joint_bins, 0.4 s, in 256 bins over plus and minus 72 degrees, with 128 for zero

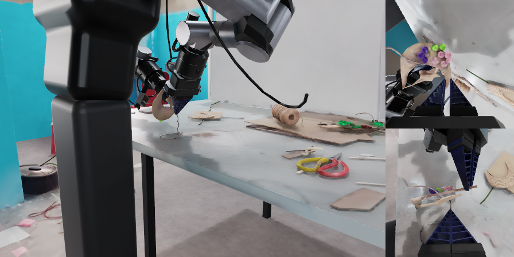R joints -59 -35 66 -115 -54 63 -85, 279 86 64, 7 56 -82, 99 -13 0, 2. L joints -20 52 -21 -83 116 73 -41, 327 140 78, -4 -85 -52, 72 34 -60, 12. Camera -375 -754 248, 64 74 -22, 76 -65 0

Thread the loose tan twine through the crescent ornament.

128 128 128 128 128 128 128 0 128 128 128 128 128 128 128 0
